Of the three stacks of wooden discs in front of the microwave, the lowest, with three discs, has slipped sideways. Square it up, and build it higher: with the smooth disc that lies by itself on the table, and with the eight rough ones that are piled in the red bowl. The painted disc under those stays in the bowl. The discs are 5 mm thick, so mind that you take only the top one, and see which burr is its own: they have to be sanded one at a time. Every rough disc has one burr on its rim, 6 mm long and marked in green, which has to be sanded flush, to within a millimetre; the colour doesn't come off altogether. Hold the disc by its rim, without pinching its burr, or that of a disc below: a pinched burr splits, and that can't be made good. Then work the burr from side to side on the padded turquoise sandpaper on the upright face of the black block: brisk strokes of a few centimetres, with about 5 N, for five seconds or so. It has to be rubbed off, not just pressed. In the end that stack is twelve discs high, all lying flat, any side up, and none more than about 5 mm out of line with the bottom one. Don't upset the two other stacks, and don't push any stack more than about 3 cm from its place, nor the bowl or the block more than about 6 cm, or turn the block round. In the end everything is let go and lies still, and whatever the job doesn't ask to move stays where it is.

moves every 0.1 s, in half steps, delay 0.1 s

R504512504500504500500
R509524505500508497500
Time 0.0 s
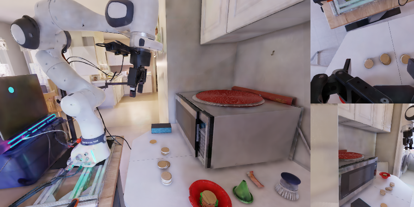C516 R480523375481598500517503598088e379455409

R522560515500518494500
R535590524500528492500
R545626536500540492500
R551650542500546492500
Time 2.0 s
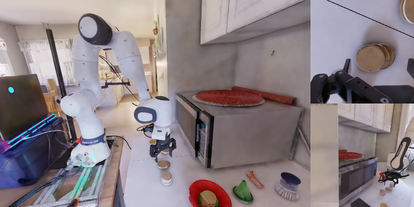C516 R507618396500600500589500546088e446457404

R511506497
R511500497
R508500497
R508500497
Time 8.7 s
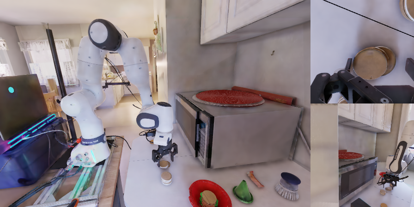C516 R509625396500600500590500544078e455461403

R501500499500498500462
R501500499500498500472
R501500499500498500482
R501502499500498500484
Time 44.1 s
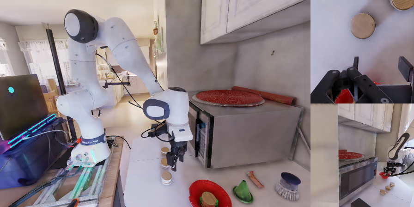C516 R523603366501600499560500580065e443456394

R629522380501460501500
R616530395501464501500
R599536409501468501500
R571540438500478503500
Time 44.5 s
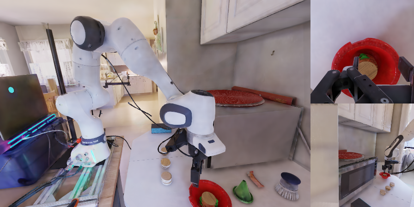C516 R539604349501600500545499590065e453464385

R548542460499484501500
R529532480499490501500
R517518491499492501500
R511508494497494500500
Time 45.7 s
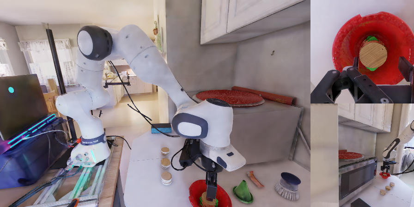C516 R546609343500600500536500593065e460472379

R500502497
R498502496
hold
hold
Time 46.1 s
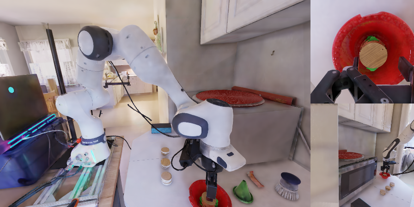C516 R546609343500600500536500593065e460472379

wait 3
R501512499501504499500e504506496
R497536494500510500500e515518489
R495548493500512500500e519524488
R500542494501512499500e518520489
R503528497500508497500
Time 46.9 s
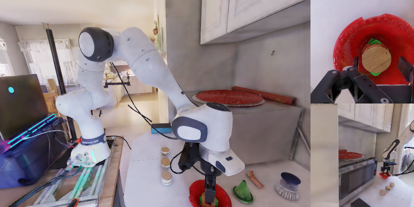C516 R545613342499600500539500592065e461473379

R507512498500506497500
R507500501500506497500
R507496501500506497500
R506496503500506497500
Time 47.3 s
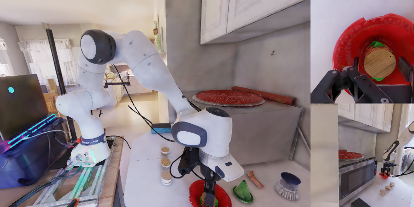C516 R545616341499600500539500592065e463475378

R503498503
hold
hold
hold
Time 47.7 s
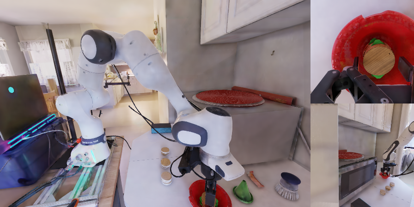C516 R546616341500600500541500591065e463475378

R497500503
R497500503
R497500503
R497500503
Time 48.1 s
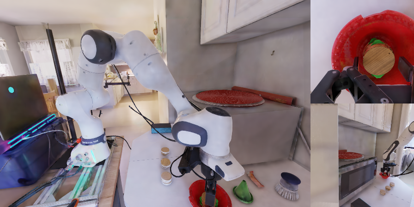C516 R546616341500600500542500591065e463475378

R497500503
hold
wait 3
R499498499500500500470
R499498499500500500470
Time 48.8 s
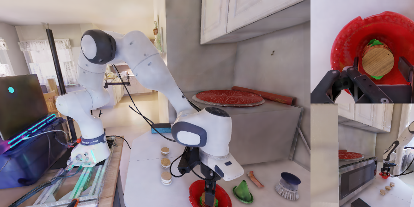C516 R546616342500600500542500591063e463475378

R499498499500500500474
R499498501500498500484
R499498501500498500485
R499498501500498500485
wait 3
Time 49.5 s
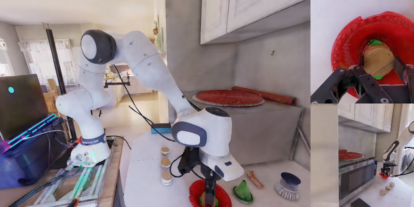C516 R546616342500600500542500591050e463475378

hold
R500484500
R500470500
R480448528500482500490
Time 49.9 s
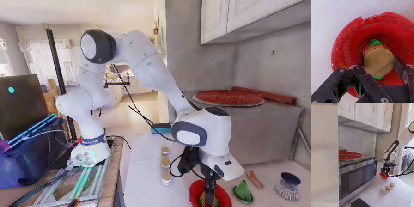C516 R546615341501600500541500591050e462474379

R459432557500464503490
R425444602502446504490
R400460633502434504490
R380476648500426503490
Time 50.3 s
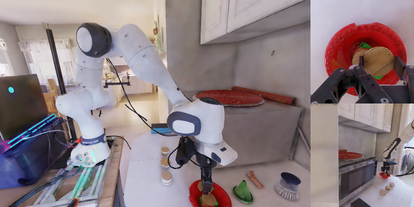C516 R542608350501600501524499597050e457468383

R375486651499424501490
R373490650497422500490
R379488647496422499490
R390488649494422497490
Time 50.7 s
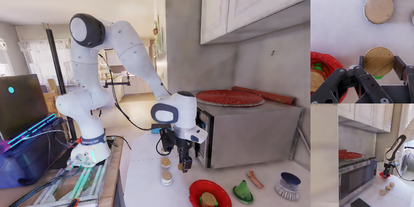C516 R526608375499600503485497599050e447459392

R402486651494422497490
R419486656496422496490
R432484663497422497490
R452484668497422497490
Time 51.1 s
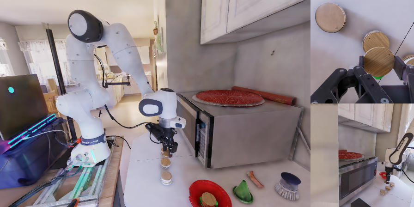C516 R511608400499600502447498585050e438454402

R468486671498422496490
R488486676498424496490
R501490680500424497490
R514492683500424497490
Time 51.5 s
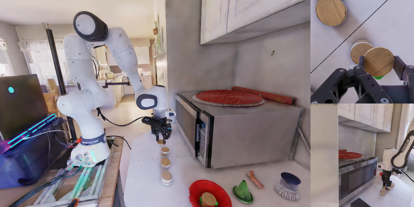C516 R504607427499600500418499557050e434452411

R522494686501422499490
R526512684501424501490
R529528681502426504490
R528556647503446506490
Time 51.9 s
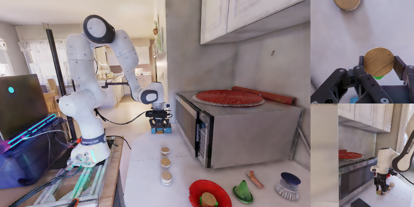C516 R504605453502600499402503520050e437453415

R526580619503468506490
R525580577502486507490
R525572553503496506490
R527548536
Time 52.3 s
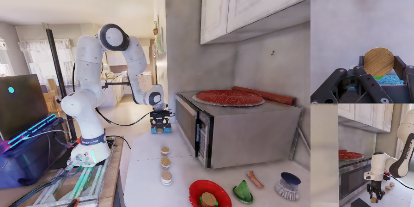C516 R504613468501600499400501500050e450459416

R528528526
R528514520
R526506519
R523504519
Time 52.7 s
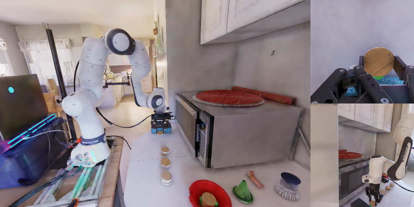C516 R505617470499600500400499500050e456462417

R522504517
R516506515
R510508509
R506506505
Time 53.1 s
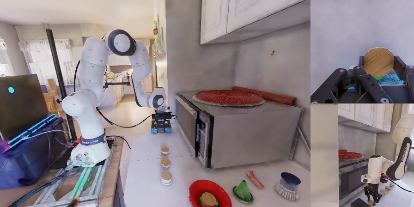C516 R507617472500600500400500500050e457463417

R501504501
hold
hold
R500496497
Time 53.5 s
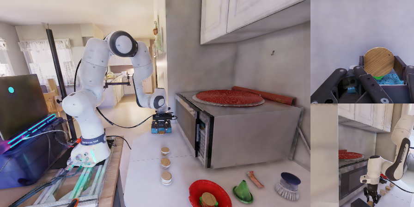C516 R508618473500600501400500501050e459464417

R500496497
R500496497
R500496497
R500496497
R500496497
R500496497
R500496497
R500496497
R500496497
R499496499
R499498499
R497498497
R496500499
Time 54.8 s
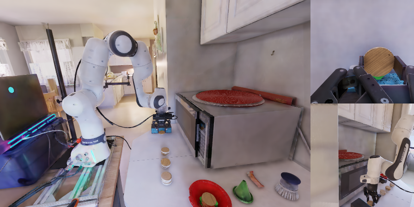C516 R508618472500600501400500501050e458464417

R496500499
R471502506
R447502516
R483500522
R528498526
R573496521
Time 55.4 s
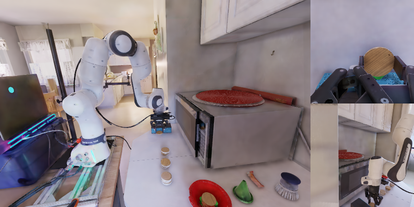C516 R504618474499600500400499500050e458464418

R579498521
R532504521
R477512522
R435516524
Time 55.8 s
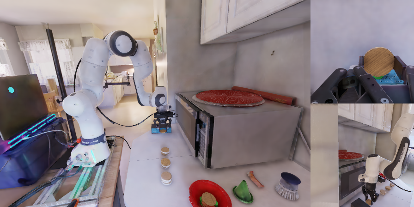C516 R510616474501600499400501501050e458464418

R429514527
R477508528
R529502527
R571498530
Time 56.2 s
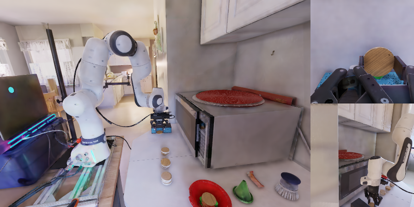C516 R504618474499600498400499501050e457464419

R578500531
R535504532
R483510533506498503490
R439512534506498503490
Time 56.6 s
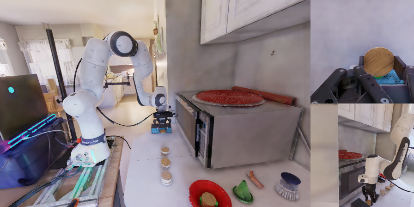C516 R510617474501600498400501501050e458464419

R432512535506498503490
R475508536506500503490
R526502537507500501490
R567500537507500501490
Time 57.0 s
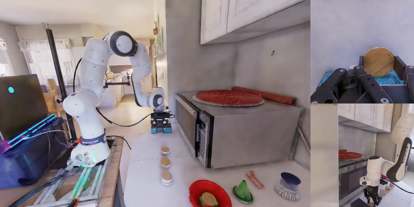C516 R504618475500600497400500501050e458464419

R574502538507500501490
R533504538507500501490
R483510539509500502490
R441510538509500502490
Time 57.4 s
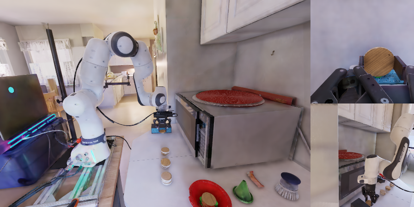C516 R510617475501600496400501501050e459464419

R435510538509500502490
R473508538509500502490
R523502537508500500490
R563500538508500500490
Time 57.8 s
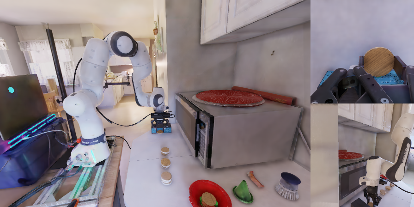C516 R505618475499600497400499501050e458464419

R571500538508500500490
R534504540508500500490
R485508540509500502490
R444510541509498502490
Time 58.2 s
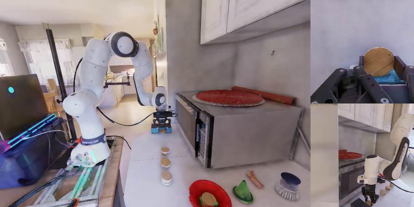C516 R509617475501600497400501501050e459465419

R435510541509498502490
R473508541509500502490
R521502539508500500490
R564500540508500500490
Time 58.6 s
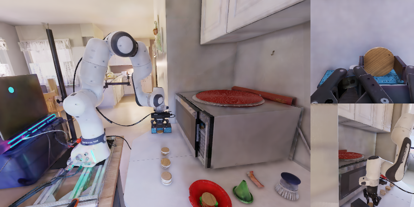C516 R505618476499600497400499501050e458464420

R571500541508500500490
R534502542508500500490
R486508539510500501490
R445508539510498501490
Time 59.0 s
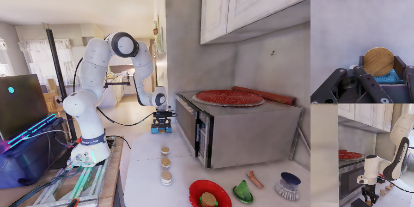C516 R509617476500600496400500501050e459465419

R437508540510498501490
R475506539509500502490
R520502540507500501490
R563500541508500500490
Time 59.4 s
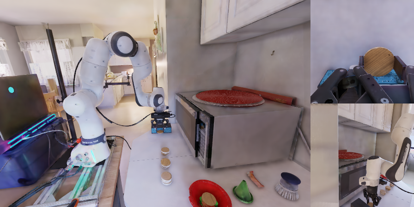C516 R505618476500600497400500501050e458464420

R570502542508500500490
R533504544510500501490
R492508544510500501490
R464508543509500502490
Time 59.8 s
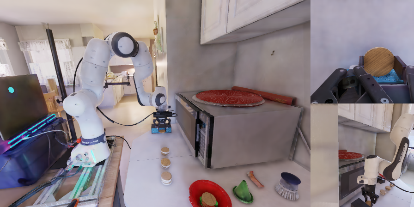C516 R509617476501600496400501501050e459465419

R449508543509500502490
R440508542509500502490
R459504541510498501490
R481502542508498500490
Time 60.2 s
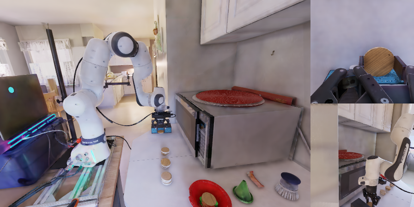C516 R505618476500600496400500501050e458465420

R496500543508498500490
R505500542508500500490
R510500545508500500490
R516500545508500500490
R522500544508500500490
R523500546508500500490
R523500546508500500490
R523500546508500500490
R523500546508500500490
R523500546508500500490
R500500500500500500490
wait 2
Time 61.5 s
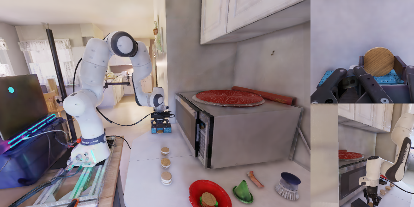C516 R505618475499600496400499501050e458464420

R500500506
R500500506
R500500506
R500500506
R500500506
R500500506
R500500506
R500500506
R502500504
R502500504
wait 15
R501496490506500500490
R500490476511500500490
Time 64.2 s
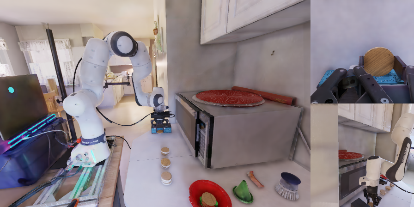C516 R504618476500600496400500501050e458464419

R501482433510518498490
R502474391506536500490
R500472340501560501490
R494470305497576500490
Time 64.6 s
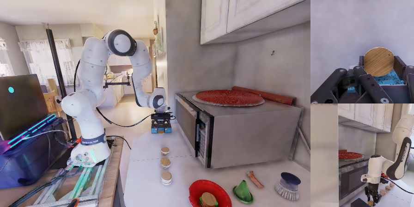C516 R507617470499600502401499513050e457463415

R488472285494586500490
R483472278493592499490
R482474280493594499490
R482474283494594500490
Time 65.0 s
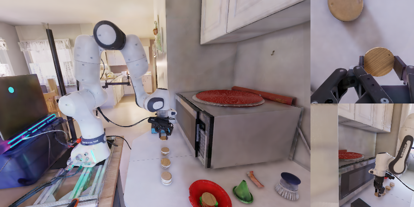C516 R510614442499600503415498553050e449458407

R481474290494594500490
R481474296494594500490
R478482325496582502490
R475488352496570502490
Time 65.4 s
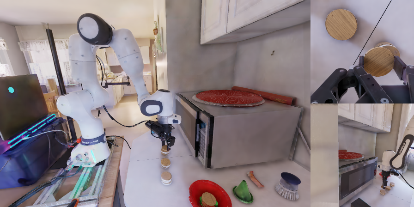C516 R512612412501600502448499586050e443455403

R472506401497552503490
R473520437497538503490
R476528467499522504490
R477534484500512503490
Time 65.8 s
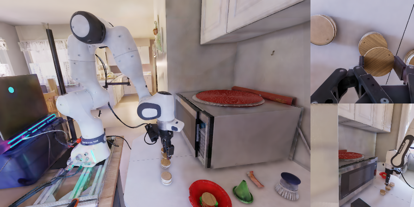C516 R512612397502600501472500596050e442455399

R478534491500506503490
R481530491
R481522491
R484516488
